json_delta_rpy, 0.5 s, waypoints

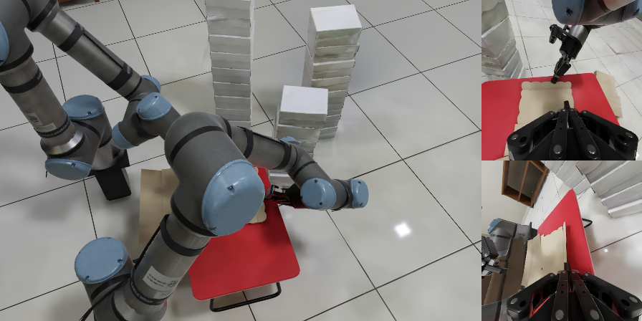R 459 -95 27, -60 55 -58, 63 -12 -77, 2. L 344 -77 134, 48 -37 -79, -28 -92 26, 0. Camera 189 -703 1088, 18 57 -80, 95 -31 0

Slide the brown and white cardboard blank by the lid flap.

{"right": {"position": {"x": 109.8, "y": -140.4, "z": 0.1}, "rotation": {"roll": -0.3, "pitch": 0.3, "yaw": -3.6}, "grip": 0.00}, "left": {"position": {"x": 2.1, "y": -8.7, "z": -6.8}}}
